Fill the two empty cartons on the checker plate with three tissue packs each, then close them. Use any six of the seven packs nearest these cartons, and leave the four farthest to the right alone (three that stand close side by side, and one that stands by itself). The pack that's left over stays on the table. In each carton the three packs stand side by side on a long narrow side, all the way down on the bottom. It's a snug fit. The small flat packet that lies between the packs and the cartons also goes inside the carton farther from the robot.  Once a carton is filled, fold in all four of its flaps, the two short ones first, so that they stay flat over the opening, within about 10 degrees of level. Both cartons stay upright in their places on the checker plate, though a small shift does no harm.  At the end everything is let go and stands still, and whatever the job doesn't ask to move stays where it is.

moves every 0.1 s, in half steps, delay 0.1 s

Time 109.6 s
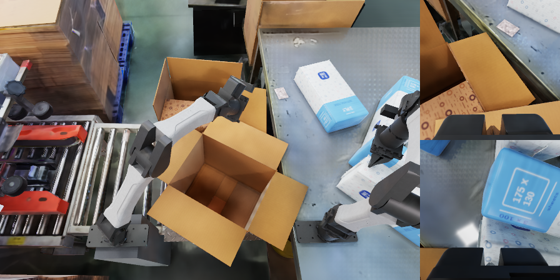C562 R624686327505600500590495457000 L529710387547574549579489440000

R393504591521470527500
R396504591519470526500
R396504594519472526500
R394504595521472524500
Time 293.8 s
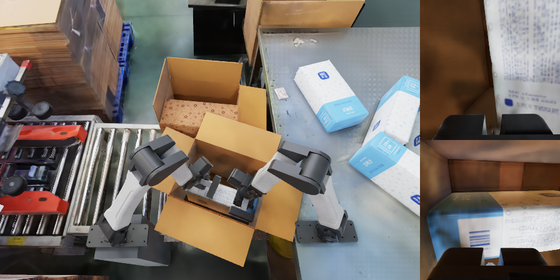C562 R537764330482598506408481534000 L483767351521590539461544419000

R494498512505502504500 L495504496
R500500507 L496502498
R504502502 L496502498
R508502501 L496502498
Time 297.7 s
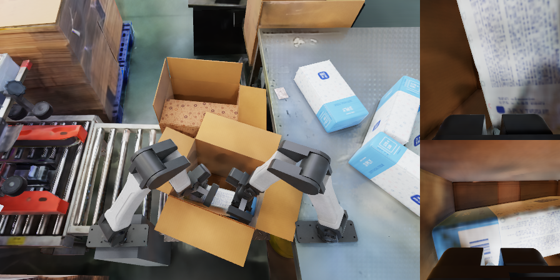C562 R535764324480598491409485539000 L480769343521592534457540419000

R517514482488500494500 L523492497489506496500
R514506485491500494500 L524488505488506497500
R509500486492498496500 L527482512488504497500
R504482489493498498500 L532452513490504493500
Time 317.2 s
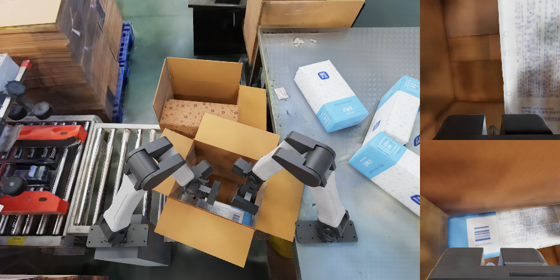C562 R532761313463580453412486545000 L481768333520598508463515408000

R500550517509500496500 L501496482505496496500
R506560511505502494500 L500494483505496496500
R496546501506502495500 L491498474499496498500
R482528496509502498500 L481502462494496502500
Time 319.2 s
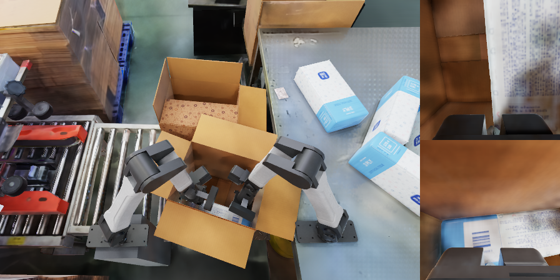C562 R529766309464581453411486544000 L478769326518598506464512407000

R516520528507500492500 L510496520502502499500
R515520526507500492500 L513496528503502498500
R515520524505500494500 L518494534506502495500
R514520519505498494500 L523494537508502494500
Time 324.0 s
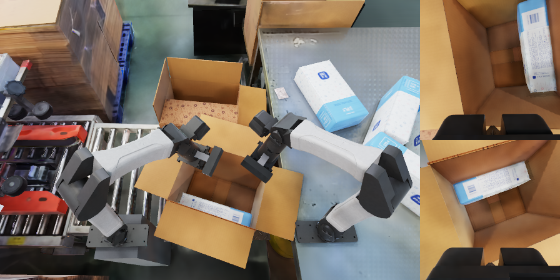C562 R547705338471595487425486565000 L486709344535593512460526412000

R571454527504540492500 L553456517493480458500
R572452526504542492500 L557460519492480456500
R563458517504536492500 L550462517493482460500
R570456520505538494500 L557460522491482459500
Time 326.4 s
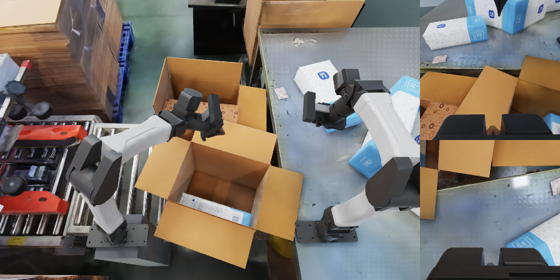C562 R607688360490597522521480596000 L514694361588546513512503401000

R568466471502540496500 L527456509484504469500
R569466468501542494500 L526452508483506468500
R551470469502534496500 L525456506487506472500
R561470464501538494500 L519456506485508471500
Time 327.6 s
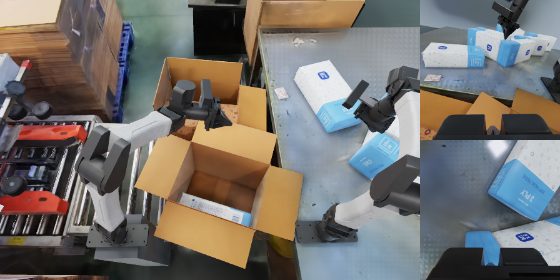C562 R638681353509596528565473571000 L520686365598521504508481402000

R547480449499538498500 L502464493488516481500
R540482450499536498500 L501466492488516481500
R538482451499534498500 L498466491490516483500
R524484459497526500500 L497472492492514486500
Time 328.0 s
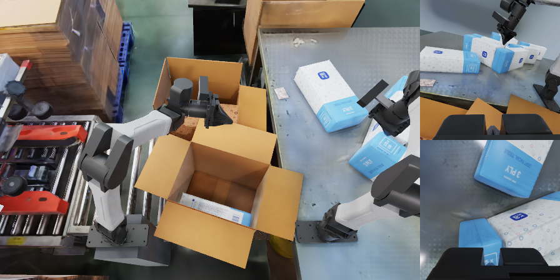C562 R648679347516595527577471557000 L520683365599513498502474403000

R518486464497522500500 L496474491494512489500
R512488466497520500500 L496476491494512489500
R512490463496522501500 L497476492496512491500
R511488464496520501500 L495480494496512491500
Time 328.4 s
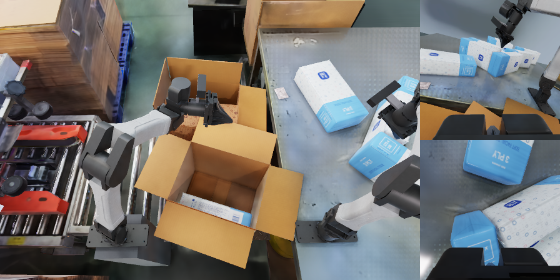C562 R652678344519595526580470551000 L520682365599510496499471404000

R509488468496518501500 L495482494497510492500
R505490471496516501500 L495482494497510492500
R505494471496516501500 L495482494497510492500
R504496469497516502500 L494484492495510494500
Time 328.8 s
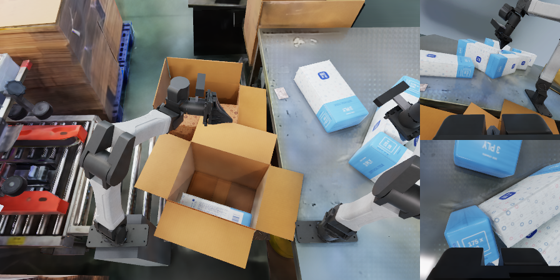C562 R655676342522594526583468545000 L519681365599508494496470405000

R501496472497516502500 L494486495496510495500
R497496477497512502500 L496486495499508496500
R494496482497508502500 L496488495499506496500
R491496484497508502500 L498492494500506497500
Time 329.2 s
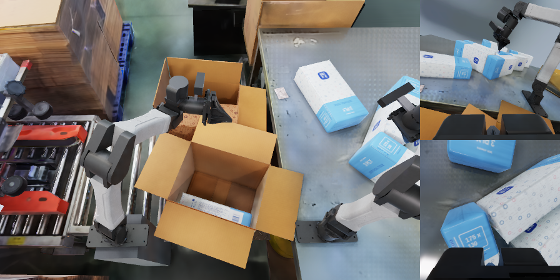C562 R656676340523594525585468542000 L519680365599506491494469405000

R491496484497506502500 L498494497
R491496484497506502500
R491496484495506504500
R491496484496506501500
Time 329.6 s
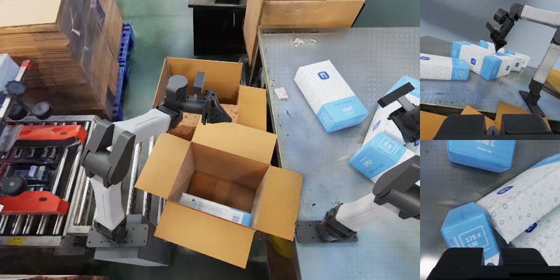C562 R656676340523594525585469541000 L519679364599505489491469405000

R493494488
R495496494
R495496496
R497496500
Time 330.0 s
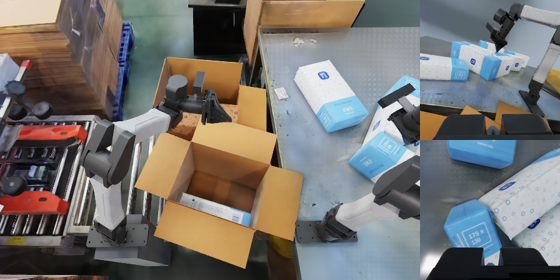C562 R655676338523595522587470540000 L519679364599505489491469405000

R498496501
R500496503
R501496502
R501496502
R501496502
R500496500
R500496500
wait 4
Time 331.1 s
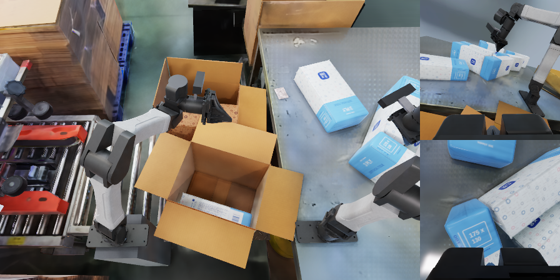C562 R655676338523595522587470539000 L519679364599505489491469405000

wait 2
R500530500
R499560498504500499500
R499566498
R501556504
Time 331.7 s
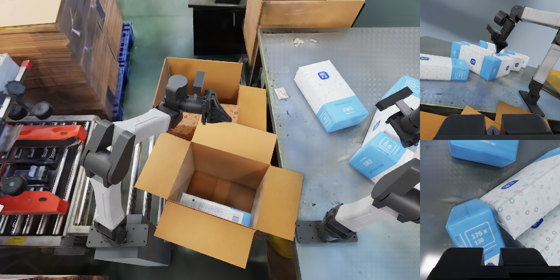C562 R654682336522595521587471540000 L519679364599505489491469405000

R508538517506498498500
R500538510501498502500
R490546500496498508500
R481546492492498513500
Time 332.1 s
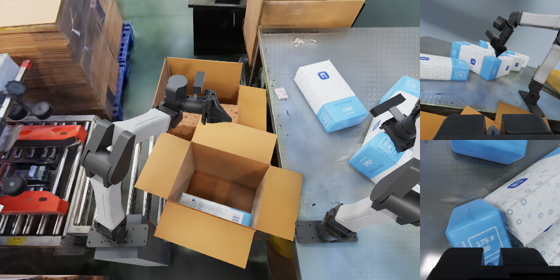C562 R654686336522595521587471540000 L519679364599505489491469405000

R477546490490500517500
R465550494490498523500
R452556496489496528500
R443556501491492532500
R433556508494490532500
R409556519494482535500
R386556529492472536500
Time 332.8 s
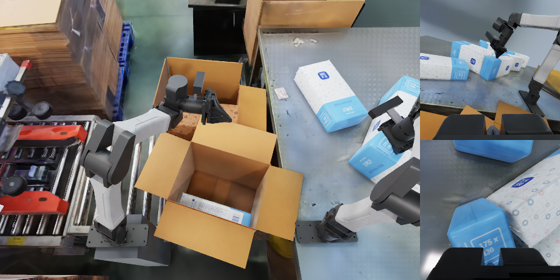C562 R653687336522596520587472541000 L519679364599505489491468406000

R370556531492466536500
R367558526491466537500
R368558515488468537500
R369558506485470536500
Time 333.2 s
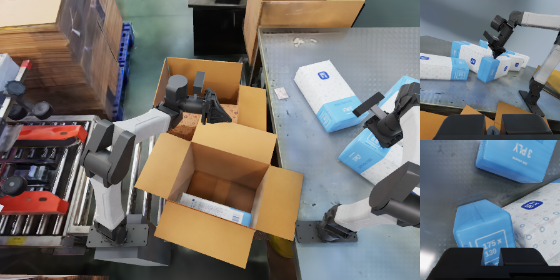C562 R643687342519595524580471553000 L519679364599505489491468406000

R367558500484468535500
R367556493481468534500
R368556487481468534500
R371556482480468533500
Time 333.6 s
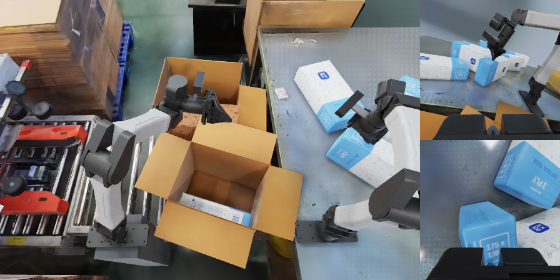C562 R632687346515595527570471565000 L519679364599505489491468406000

R372556477479468531500
R374554473477468530500
R376554469476468528500
R378554465476466528500
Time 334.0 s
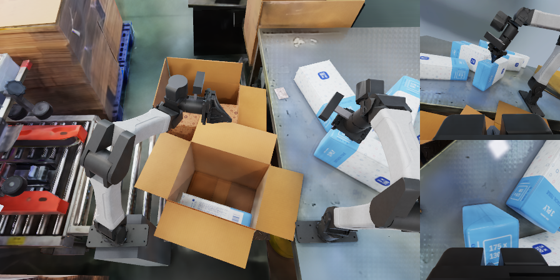C562 R619687348510595529558471576000 L519679364599505489491468406000

R378554462475466527500
R380554458474466525500
R382552457473466523500
R385552454473464523500
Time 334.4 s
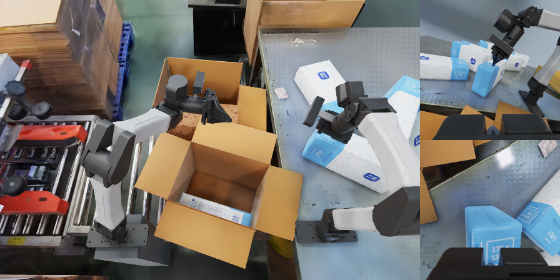C562 R607687349504595531544470585000 L519679364599505489491468406000

R387552453471464522500
R389550453473464521500
R389550453472464519500
R389550453473462518500
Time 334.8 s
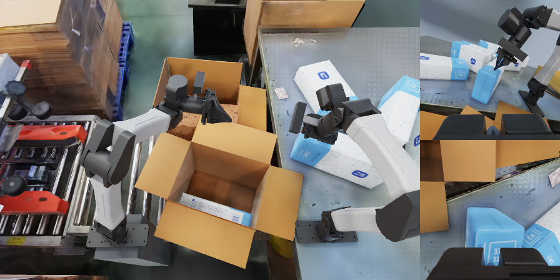C562 R595687349499595531528471591000 L519679364599505489491468406000

R421550455472474516500
R450550457472486513500
R480542467478496507500
R495534476483500500500
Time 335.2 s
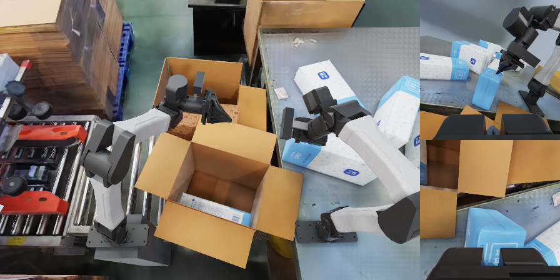C562 R587687348495595530518471594000 L519679364599505489491468406000

R498522484487500500500
R504512492493500498500
R505504494495500496500
R505496494495500496500
R502464499499500498500
R501432504502500499500
R499444506
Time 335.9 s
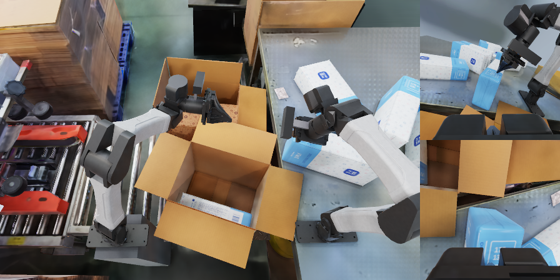C562 R587683348494595532519470593000 L519679364599505489491468406000

R503478498
R506516485488500494500
R508524484485500494500
R506522488488500494500
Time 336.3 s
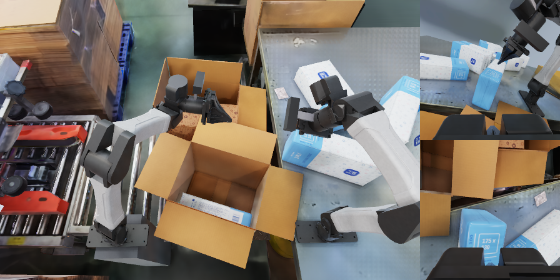C562 R587676350493593537519465592000 L519679364599505489491468406000

R504522489488500494500
R504520492489500496500
R502518493490500497500
R502514496493500498500
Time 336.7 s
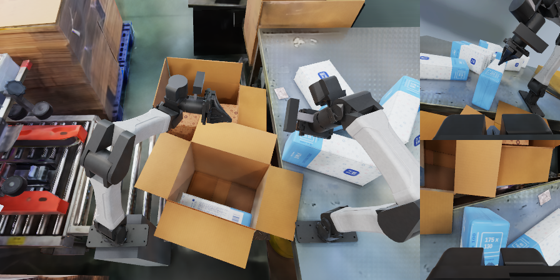C562 R587677349494594534519468593000 L519679364599505489491468406000

R500508497
R500504500
hold
hold
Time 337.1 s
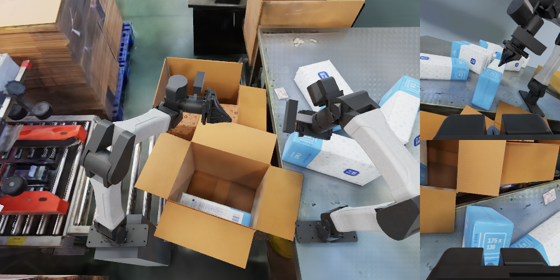C562 R588678348495595532519470594000 L519679364599505489491468406000

hold
R525502506498514507500 L517498502
R551502511492526513500 L532498506499498498500
R571500514490538520500 L546496505
R570496512489540526500 L554500502
R560486512496536531500 L561496494
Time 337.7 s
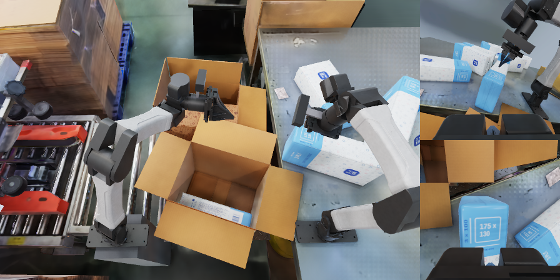C562 R600680349498597526538477590000 L523679367599505490492469405000

R554480512500536533500 L561494494496500501500
R555482506500536533500 L556496495
R556482505501536534500 L555500496494496502500
R556484501503536533500 L555506493492496503500
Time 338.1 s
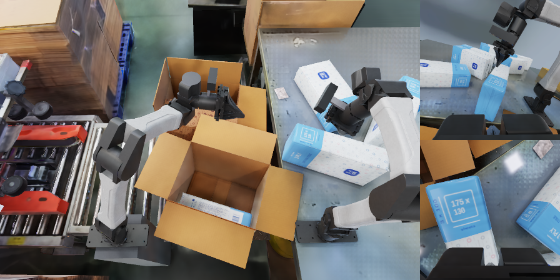C562 R611680349493597524558484580000 L530677367599504490491471405000

R557484499505538534500 L557510492492498503500
R555482496507538532500 L557510489492498503500
R556482495508538534500 L557510489492498503500
R557480492510538533500 L556510488492498503500
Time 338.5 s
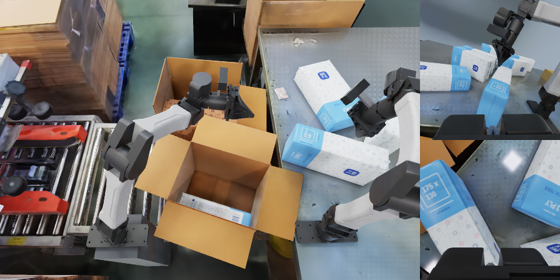C562 R624680347485596525577495564000 L538677367600504491493470405000

R558480491511538532500 L556508488491498502500
R556482488514538532500 L556512485491498502500
R556482485516538531500 L555514483491498502500
R556484481517540530500 L557516482492498503500
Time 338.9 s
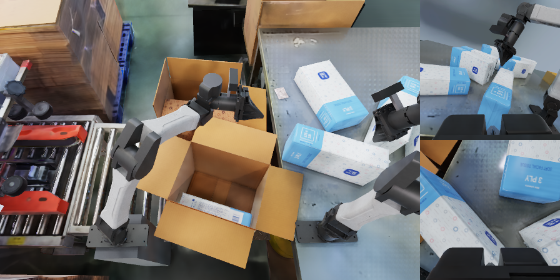C562 R637680342478592532591507541000 L547677367600504492493470405000

R556484481516540528500 L557516482492498503500
R550488477516538528500 L556516481492498503500
R549492475516538531500 L554518479491498502500
R543500470516538531500 L554524479491498502500
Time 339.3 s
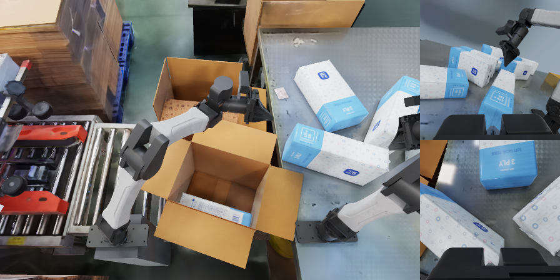C562 R647682335474588540596519520000 L555678365600503492494469405000

R541504469516538531500 L554528479491498502500
R530516470513536530500 L556538478494498502500
R515526474511532532500 L555542476
R502528483509524528500 L544536479
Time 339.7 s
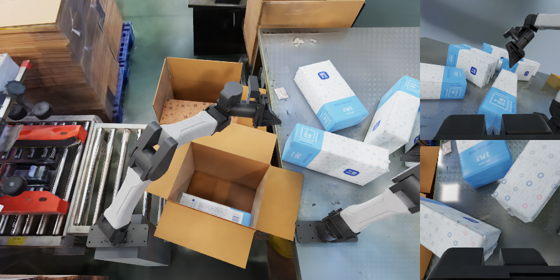C562 R654685328472584547595531502000 L562682363600504493495467406000

R494528502509514518500 L534536482
R492524516509508508500 L523530487
R491522522510504503500 L518526491
R501518524510504497500 L518520491
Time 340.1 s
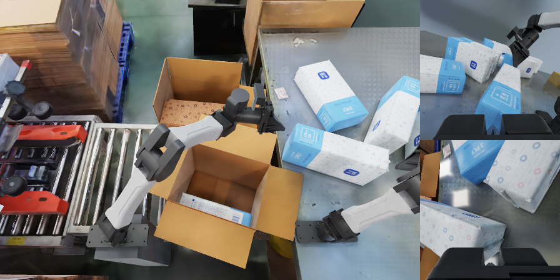C562 R651691324464580548590543495000 L566690362600507494496465406000

R506512528511502492500 L519516488501500494500
R509508528513502490500 L519514486502502493500
R509504528513500490500 L518512484502502493500
R508502527513500490500 L518514484502502493500
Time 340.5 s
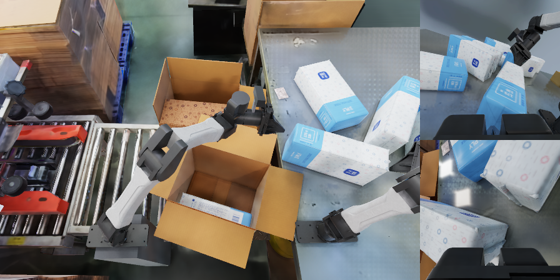C562 R650695325463580548589544495000 L567693362600507494497465406000

R508502527512500489500 L518514484501502494500
R507498525513502490500 L516512485
R509492526513502490500 L514508485
R513486523512502489500 L512502486
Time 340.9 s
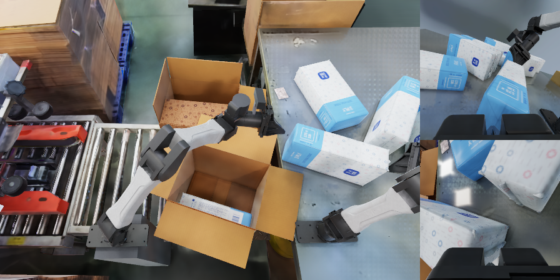C562 R649698325463580548589544495000 L568695362600506494497465407000

R513484523512502489500 L512496486502502496500
R511484522513502490500 L512496486502502496500
R511482522513502490500 L512496486
R509484518511502492500 L510496487
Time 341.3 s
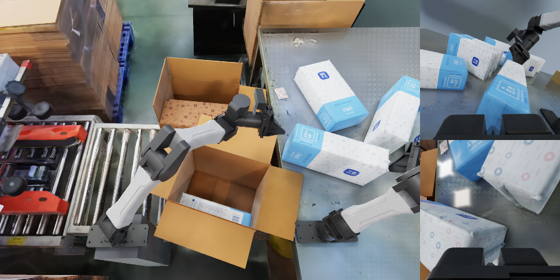C562 R650698326464580549590543496000 L568695361600506494497465406000

R505486514507502492500 L507500490
R503490508505500496500 L502502496
R502496503 L498506501
L497508502
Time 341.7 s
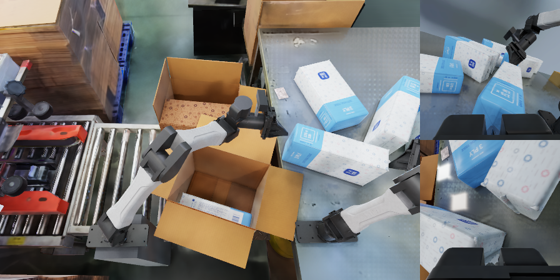C562 R650696328467579552591540497000 L570694359600504493495466406000

L497508502
L497508502
L497506502
L497506502
L497506502
L497506500
L497506500
L499504498
L499504498
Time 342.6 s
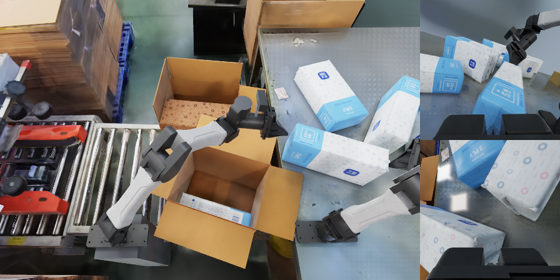C562 R651695329467579553592540497000 L570694360600504493495466406000

R499502498 L499504498
R498502497 L499504498
R499504498 L499504498
R499504498 L499504498
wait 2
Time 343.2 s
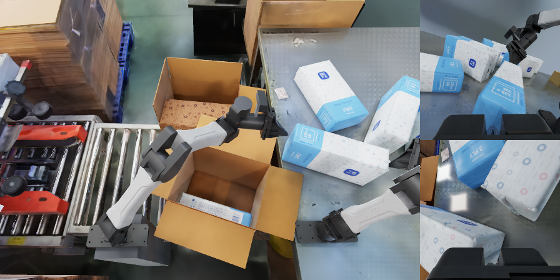C562 R651695329467579553592540497000 L569695359600504493495466406000

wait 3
R486502505 L516500495509502498500
R473502511 L534500492516502498500
R457498510499502508500 L538496481515504496500
R443492508499502516500 L540486467514508495500
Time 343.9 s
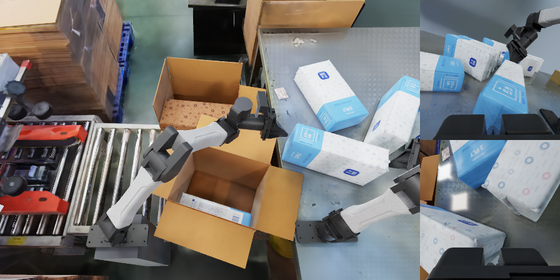C562 R649696329466578552591541498000 L571696359600505493495467406000

R440478508503506520500 L535466456514512492500
R433470508504506525500 L533450457516514488500
R422462509504508532500 L534432452516516485500
R410452510505508539500 L538414441517518480500
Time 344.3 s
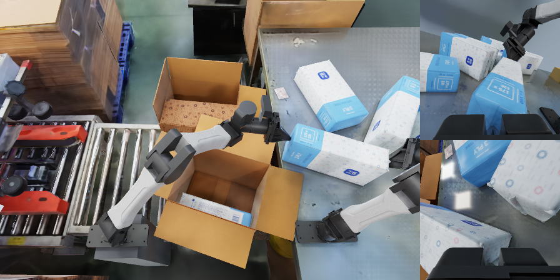C562 R647697330463578551590544498000 L573698357600505492494468405000

R412448509505508536500 L538394444521518474500
R413442511507510535500 L535372446524518469500
R413436508505510534500 L536366445526518468500
R413438508505510534500 L538368444526518468500
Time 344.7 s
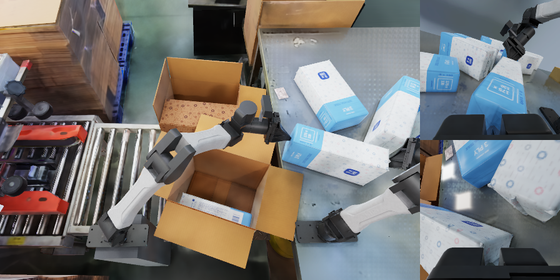C562 R647696330464578551590544497000 L573698357599505492494468405000

R413442508507508535500 L538368444527518469500
R413446508505508536500 L536370445525518471500
R415448507505506536500 L535372443525518471500
R413448508505506536500 L535372443524518469500
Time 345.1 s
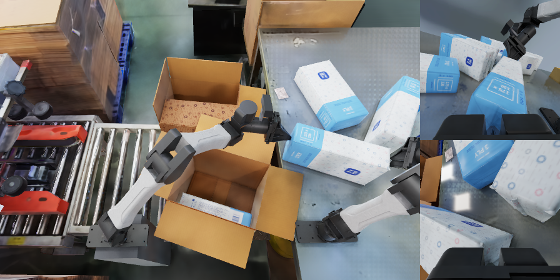C562 R647695330465578552590543497000 L573697357600505492494469405000

R413448508505506536500 L535372443524518469500
R415448507505508536500 L535372443524518469500
R415448507505508536500 L535372443525518471500
R413448508505506536500 L535372443525518471500
R413448508505506536500 L535372443525518471500
R415448507505508536500 L535372443524518469500
R415448507505508536500 L535372443524518469500
R413448508505506536500 L535372443524518469500
R500500500500500500500 L500500500500500500500
hold
R496498501 L502496496
R492494503 L504492495
R490492503 L504490495
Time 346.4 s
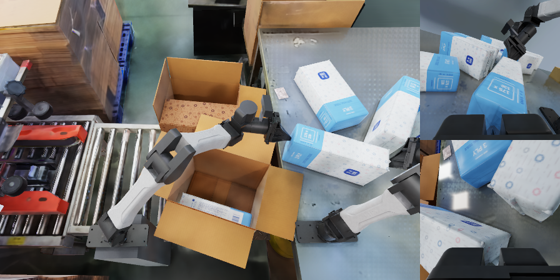C562 R648696330466579551591541497000 L573698357599506492494468406000

R490492503 L504490495
R498492501 L498490497
R507492500504502502500 L494490499
R513494498 L488492501
R510496497 L490490503
R509500496 L489484506505500496500
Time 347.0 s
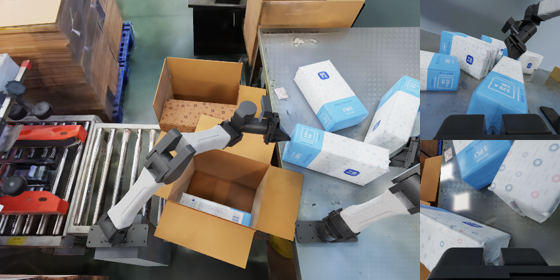C562 R648695330465578552591542497000 L573699356599506492494467406000

R505502496 L494470509510500493500
R505502496 L495464514513500490500
R505502496 L494460519514500489500
R505502496 L494460519514500489500
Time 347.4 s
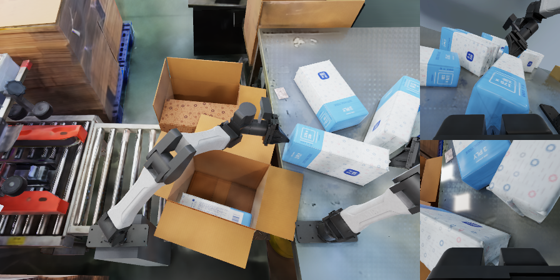C562 R649695330465578552590543497000 L572700356599507492495467406000

L494460519514500489500
L493460518514500489500
L495462516513500490500
L496462515513500490500
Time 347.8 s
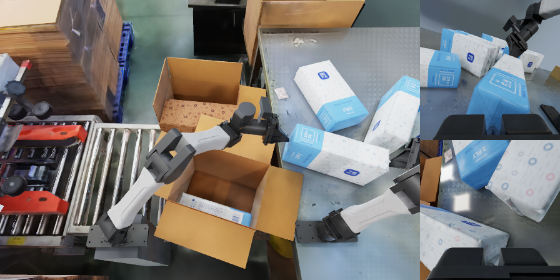C562 R649695329465578553591542497000 L572700357599507492495467406000

L495462514513500490500
L497464512511500492500
L496468508510502493500
L498472501505502494500
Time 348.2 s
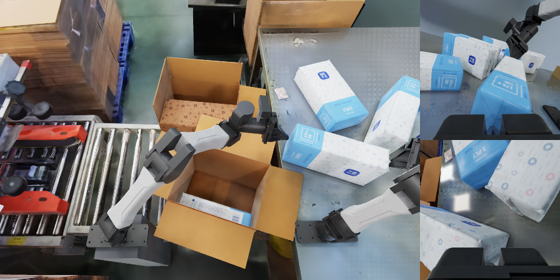C562 R649695329465578553591542497000 L571699359600505493495471405000

L502474496504502495500
L504476495
L502480496
L502480496
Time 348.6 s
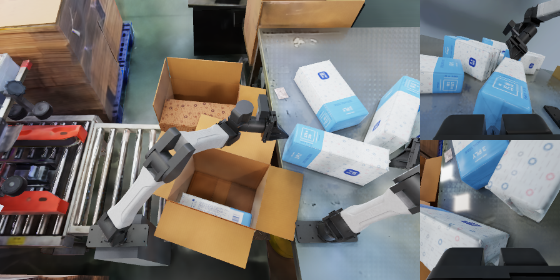C562 R649695329465578553591542497000 L571698359600504493494472404000

L502480496
L502482496
L502486496
L502494496
